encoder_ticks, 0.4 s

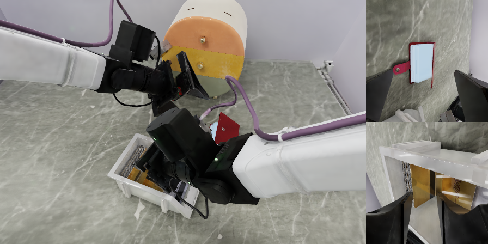R joints 56 98 46 9 12 81, 243 52 57, 57 47 -68, -27 -67 -69, 39. L joints -31 118 79 2 26 -46, 406 -46 100, 40 -74 -55, -13 -64 76, 92. Camera -14 -20 501, 66 -1 -75, 1 -100 3
2686,3169,2572,2147,2183,2972,39,1701,3390,2943,2066,2342,1522,92

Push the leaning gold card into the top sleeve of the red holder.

2685,3170,2575,2119,2182,2971,39,1701,3390,2943,2066,2342,1522,92
